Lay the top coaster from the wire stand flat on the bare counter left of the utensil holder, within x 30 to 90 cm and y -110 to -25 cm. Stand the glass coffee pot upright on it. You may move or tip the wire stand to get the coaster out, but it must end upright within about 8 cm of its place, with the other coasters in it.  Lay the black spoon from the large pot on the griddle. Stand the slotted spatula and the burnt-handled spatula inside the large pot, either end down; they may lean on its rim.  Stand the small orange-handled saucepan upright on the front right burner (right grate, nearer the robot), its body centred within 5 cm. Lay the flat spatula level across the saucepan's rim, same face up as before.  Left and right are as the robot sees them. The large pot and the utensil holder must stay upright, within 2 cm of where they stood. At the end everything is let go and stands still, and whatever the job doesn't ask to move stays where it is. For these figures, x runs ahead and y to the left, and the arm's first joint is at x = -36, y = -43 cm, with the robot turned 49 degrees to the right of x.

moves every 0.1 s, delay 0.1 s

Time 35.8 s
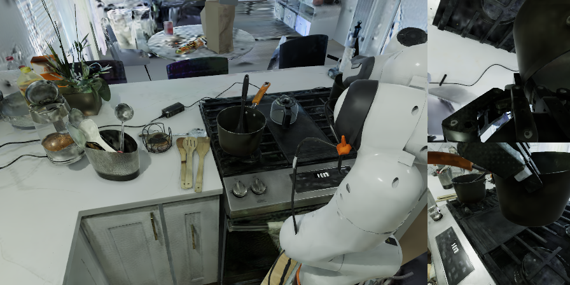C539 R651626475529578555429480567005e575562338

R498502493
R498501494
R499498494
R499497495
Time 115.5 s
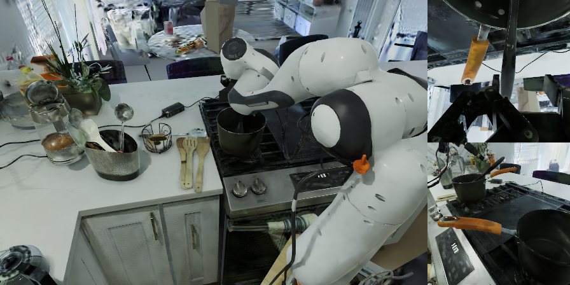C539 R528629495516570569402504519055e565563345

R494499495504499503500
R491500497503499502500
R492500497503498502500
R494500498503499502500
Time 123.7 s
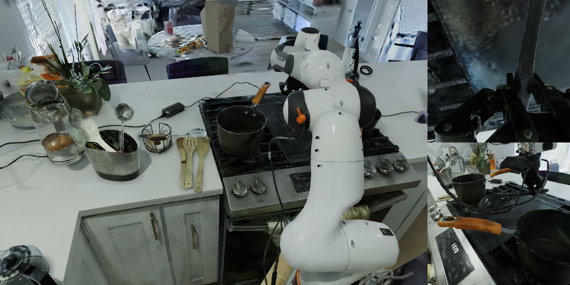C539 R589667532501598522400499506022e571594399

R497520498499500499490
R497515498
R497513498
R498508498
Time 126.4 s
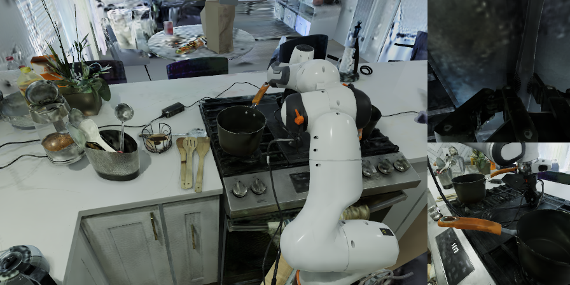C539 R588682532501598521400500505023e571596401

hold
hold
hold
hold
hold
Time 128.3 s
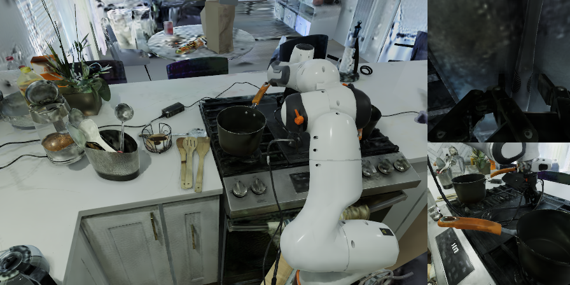C539 R588681532502598520400500506042e571596401

R499456497
R499441492
R497434478501499501500
R495432465
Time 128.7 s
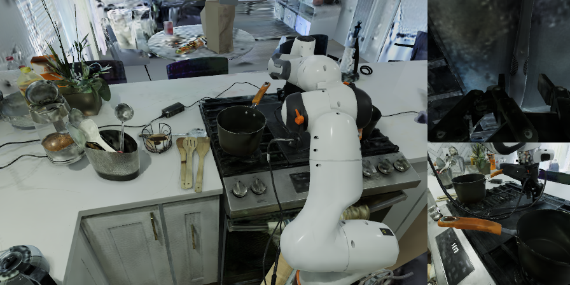C539 R588671532502598520400501506042e571595399

R493435453502498501500
R491440444
R489446439
R488449436500497501500
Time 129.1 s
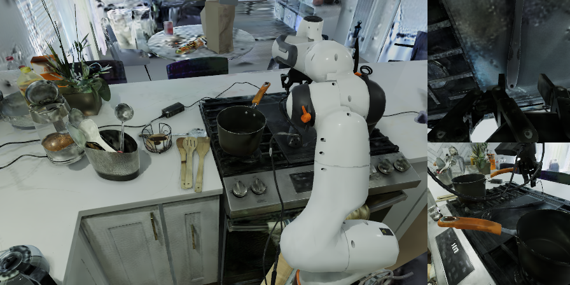C539 R588651525502597523400501506042e570584390

R489459443500497501500
R490468450
R492484463
R494495474
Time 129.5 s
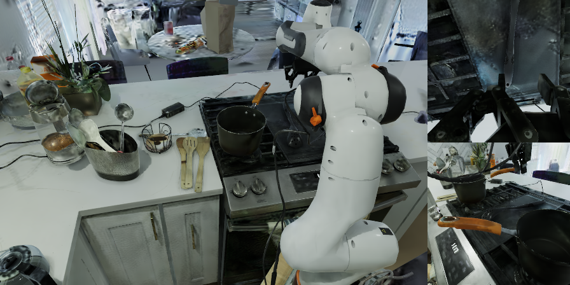C539 R587636513502597523400501505042e570575378

R495503483
R496505488
R496504490
R496502491
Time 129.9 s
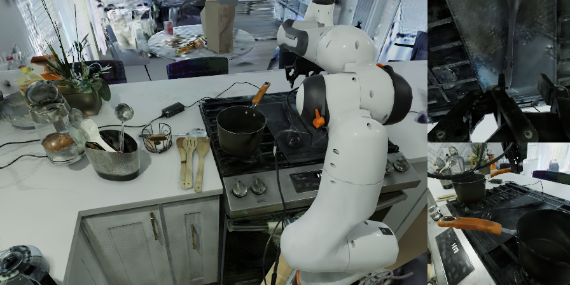C539 R587636509501597523400500505042e570573375

R496500492
R498499495
R499499498
hold
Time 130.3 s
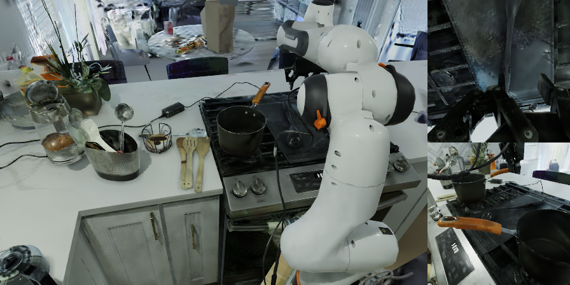C539 R586636507501598522400500504042e570572373

R501501502
R501501503
R500501503
R500500503
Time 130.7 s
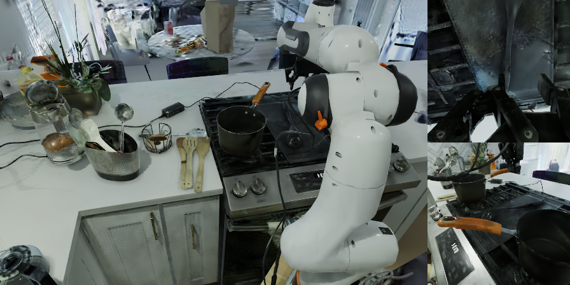C539 R586636507501597523400500503042e570571372

R500500503
R500500502
R500500502
R500500502
R500500502
R500500502
R500500502
R500500502
R500500502
R500500502
R500500502
R493500501e499500500
R471500498500500501500e495497494
R439499490500500502500e489492485
R402498479500500503500e483487473
R371497460500500503500e479482458
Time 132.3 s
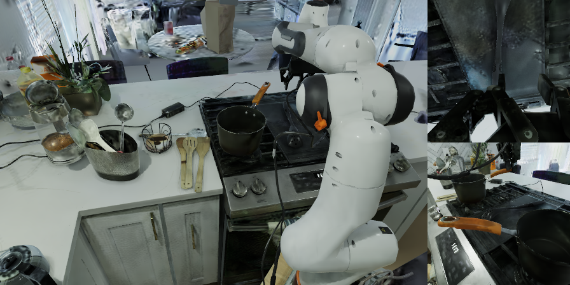C539 R577636507499597523400499501042e568571371

R401497460e485483460
R392497442500501501500e488481449
R385499423500501501500e492480439
R414501434e496484448
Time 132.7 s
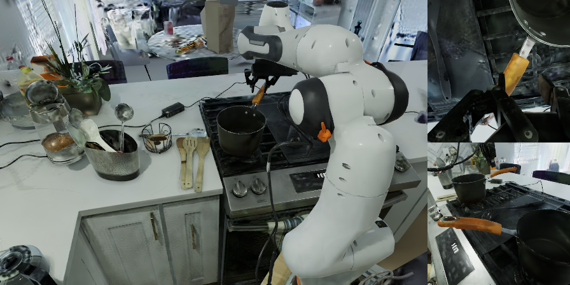C539 R540635498496597522400497499042e562568364

R400504415502500500500e498484439
R398506398503500499500e503485432
R428507415503501499500e505489443
R426509400504500498500e509491437
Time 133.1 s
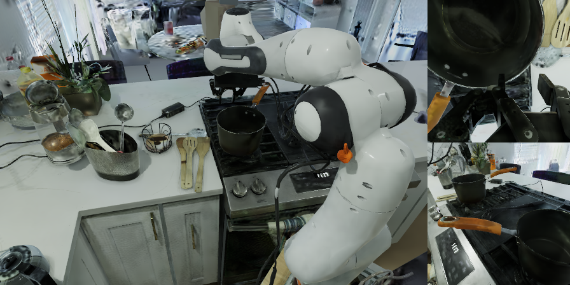C539 R507636475495597523400496496042e560564351

R433512391506500497500e515493434
R435516380507500497500e520496431
R459513407506501498500e519498445
R472513412507501498500e523500447
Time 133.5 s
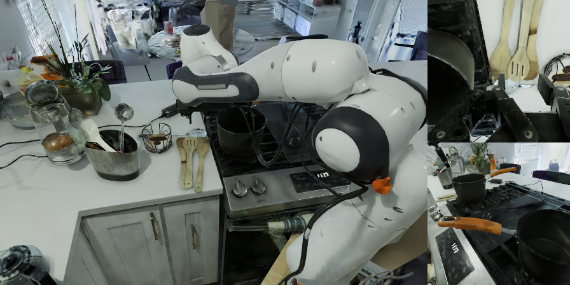C539 R482639445496597526400498492042e562562337

R487513425507502499500e524502452
R491514433507502499500e523503458
R497512447506502499500e520503465
R505508467505502500500e516503474
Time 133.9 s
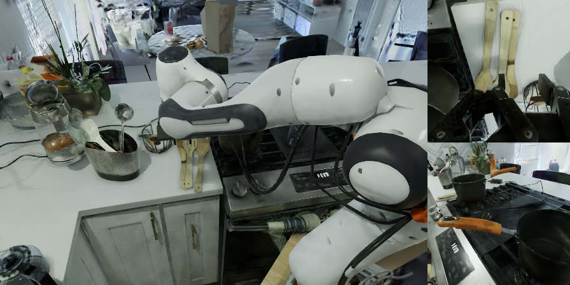C539 R472642422497595530400500491042e566562327

R510505484504503500500
R512503494503503500500
R511503497502503500500
R510503497
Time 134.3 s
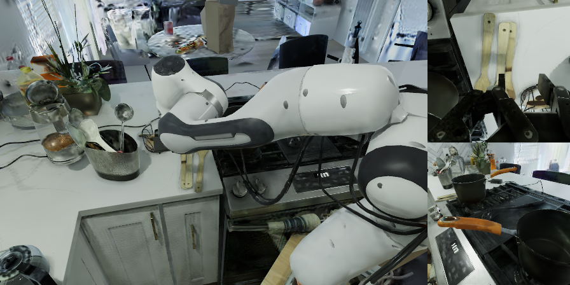C539 R472642417497594533400500491042e569563323

R510503497
R509502498
R507500498
R504499499
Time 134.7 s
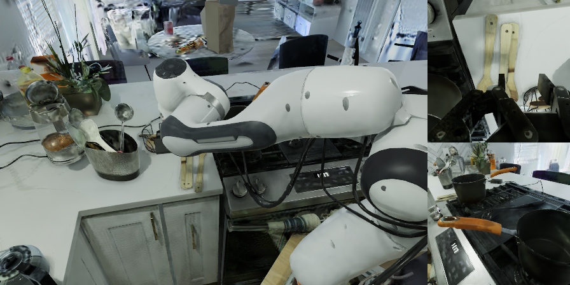C539 R473643417498594533400500492042e569563322

R502499500
hold
hold
R499501502
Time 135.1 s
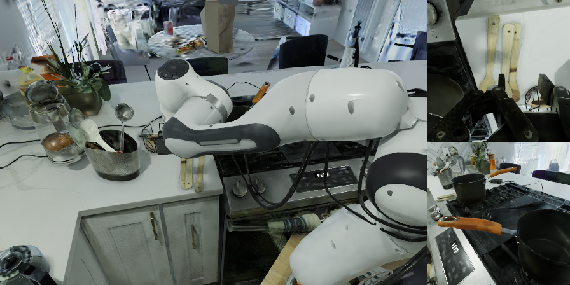C539 R475643416498594534400500493042e571563321

R499501502
R499501501
R498501501
R498501501
R498501501
R498501501
R498501501
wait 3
R499498500
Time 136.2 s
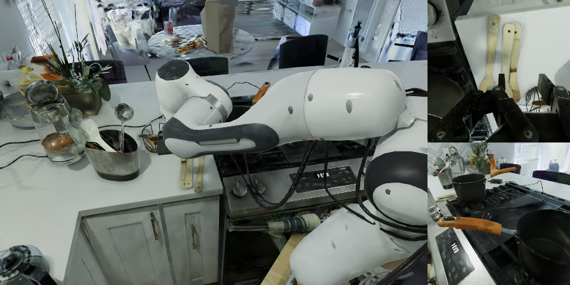C539 R475644416498594534400500493042e570563321

R499498500
R499498500
hold
hold
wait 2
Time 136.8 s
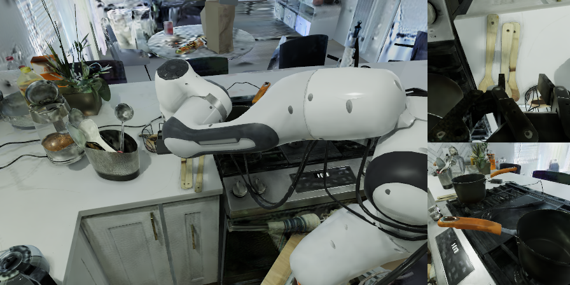C539 R474643417497594534400500493042e570563321

hold
R501512504500500501500
R501523509500500503500
R502535514500500505500
R503544516500500506500
R504548517499500507500
R504547516499500507500
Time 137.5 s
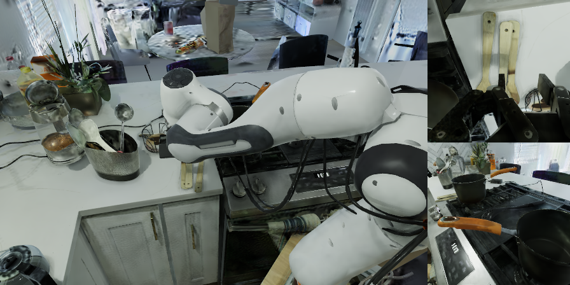C539 R474652421494594534400496494042e568563324

R504546516500500507500
R504545516500500507500
R504545515500500507500
R504545515500500507500
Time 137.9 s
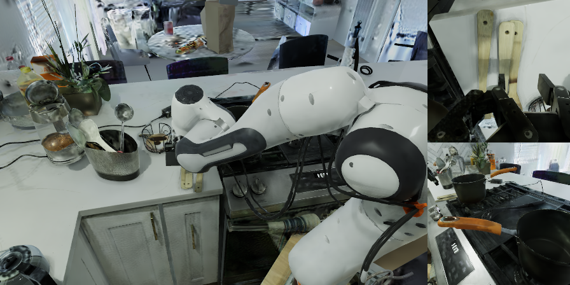C539 R474663426489594533401490494042e564562330

R504533510500500505500
R504530509500500505500
R503526508501500505500
R503523507501499504500
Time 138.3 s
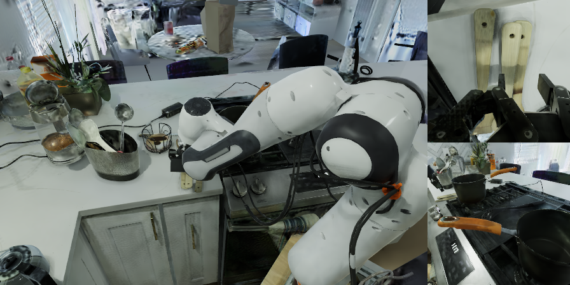C539 R474675430484593533401484495042e560562337

R504522505501499503500
R504520503
R504514501
R504513500
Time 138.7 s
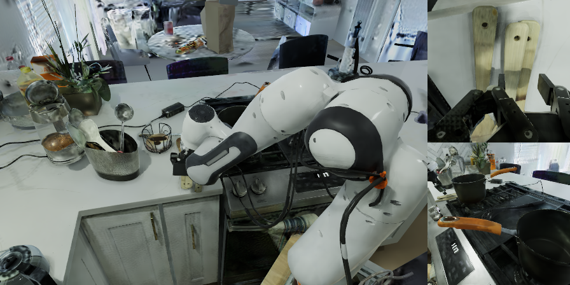C539 R474681432481593533402482494042e558563341

R504511499
R504511499
R504511499
R503512498
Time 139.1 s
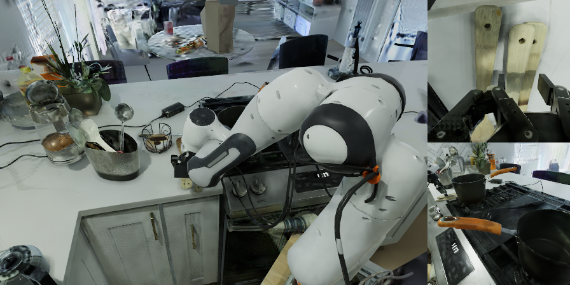C539 R474684433481593533402483493042e556563344

R503512498500502502500
R503510497500502502500
R503507497500502502500
R503504497
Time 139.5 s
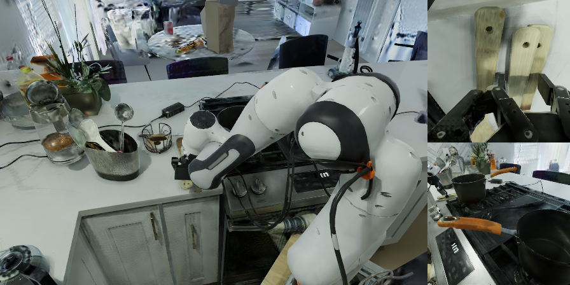C539 R474687433481593532402482493042e555564346

R503502497
R503501497
R503501497501502502460
R504501497501502501460
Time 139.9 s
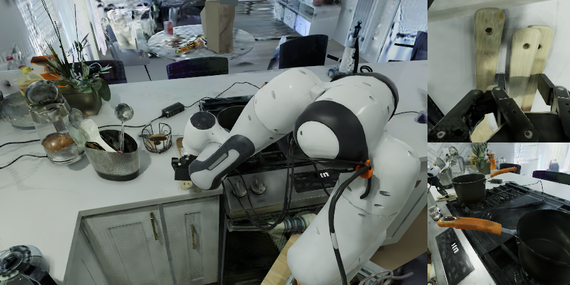C539 R474687433480593532402482493040e555564347

R504501497500502501461
R503500497500501500471
R503500496500500500475
R503500496500500499475
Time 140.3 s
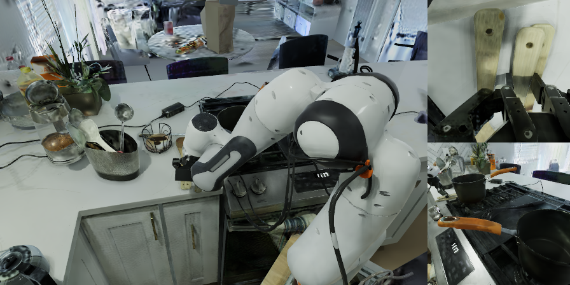C539 R474688434480592533402480494025e555564347

R502501496500500499475
R502501497
R501500498
hold
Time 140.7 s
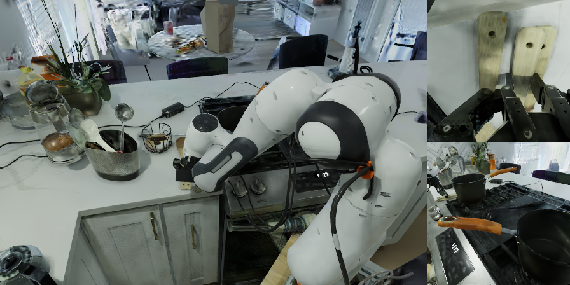C539 R475688433480592534402481494024e556564346

hold
hold
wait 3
R500492499499500494490
R500484499499500489490
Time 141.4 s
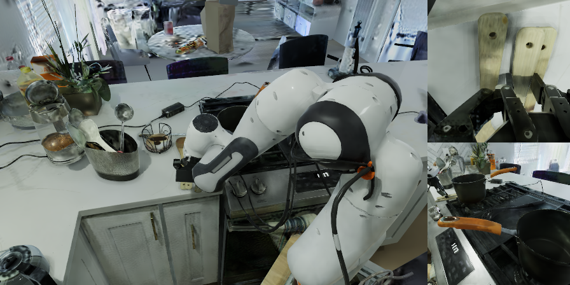C539 R475688433480592534402481494024e556564346

R499474501500500485490
R497464504501500484490
R503450505501499488490
R510441504501498492490
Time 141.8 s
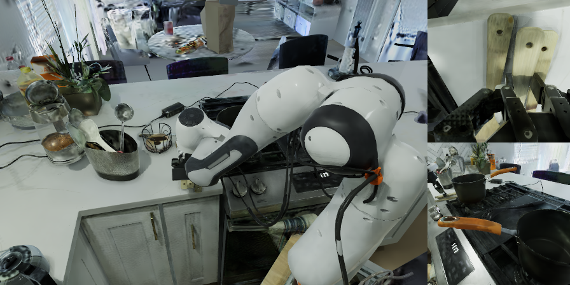C539 R477683431495594532400496494024e557563342

R521431502500496496490
R529425498499495498490
R536422496497494499490
R539422494496493499490
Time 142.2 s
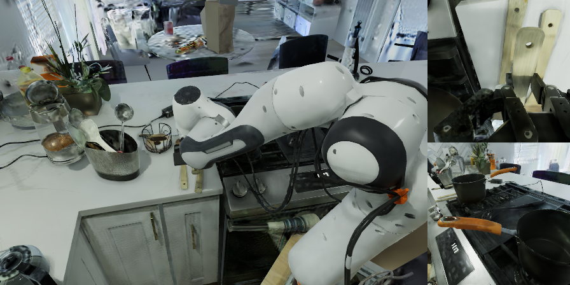C539 R484666432501594533400503494024e563562333

R543426492494492499490
R545431492493492499490
R547439493492492499490
R547446495491493499490
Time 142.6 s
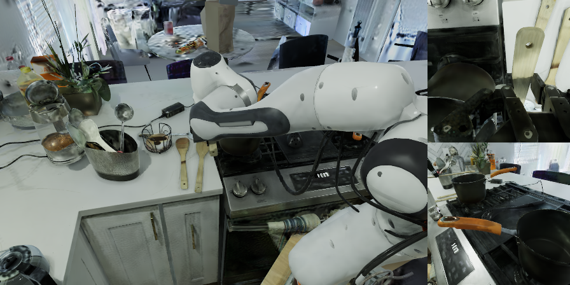C539 R500645431504596528401507490024e574563321

R542457497490493500490
R537465499490493500490
R534473502489493500490
R533477504488492500490
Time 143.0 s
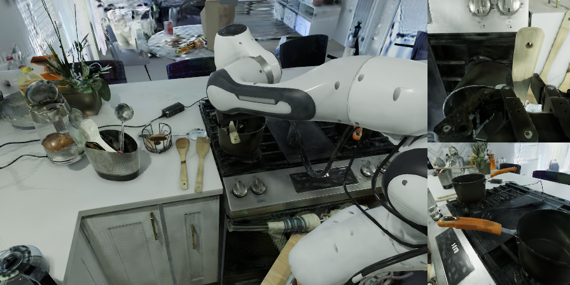C539 R516633429507598520401509486024e580565317

R533483509486491499490
R534486513485491499490
R532494520482489499490
R530501527479488499490
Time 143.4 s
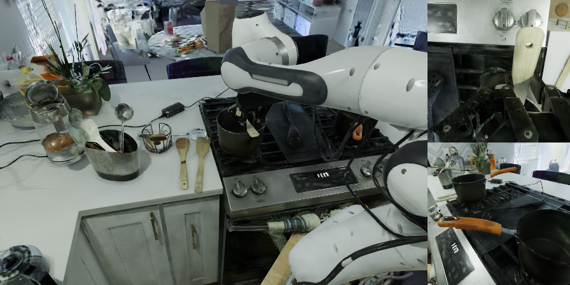C539 R529630428510599507403511479024e581564319

R523511535477486499490
R517516540477485499490
R506514537483488500490
R500514536485489500490
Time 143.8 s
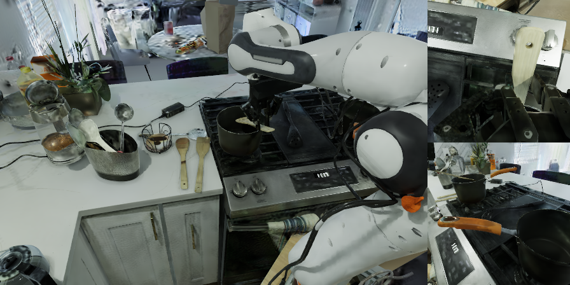C539 R539632432513599490406509467024e576562329

R497512533487490501490
R497510530488491502490
R497505526491493502490
R497505525493494503490
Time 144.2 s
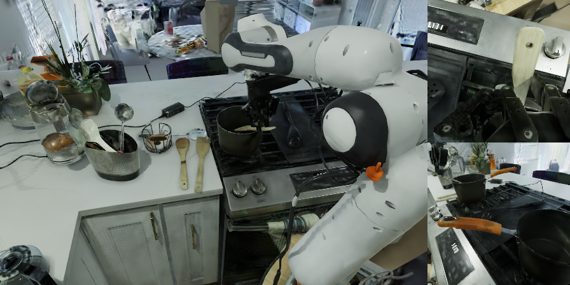C539 R541638438518596477409507458024e569562341

R496504524494495503490
R495504522494495504490
R495503520495496504490
R495504520496496504490
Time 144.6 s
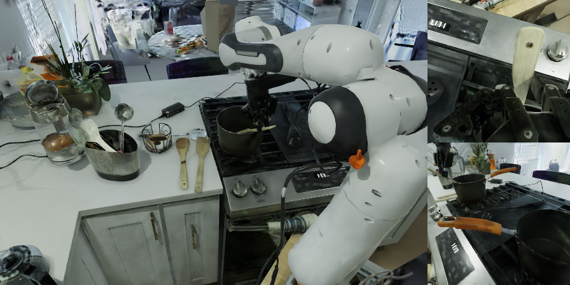C539 R542640441521593471411505454024e565563348

R495505519496496503490
R495506519495496503490
R496506519495496503490
R496505517496497504490
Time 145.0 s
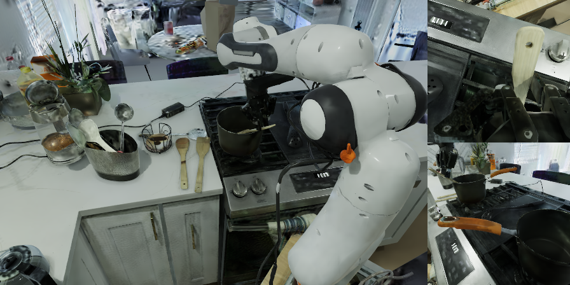C539 R542641443522592469413504452024e563564352

R496505515497497504490
R495503513498498504490
R495502512498498504490
R495502511499499504490
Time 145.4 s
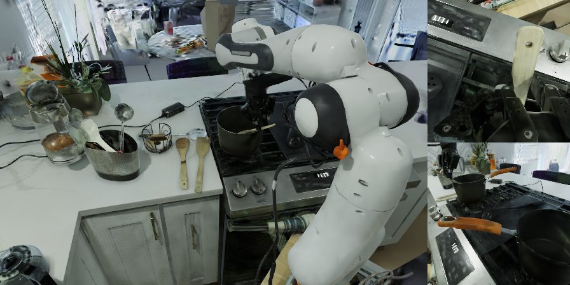C539 R542642444523592467413504450024e561565355

R495502511499499504490
R496501510499499503490
R497500509
R497499505
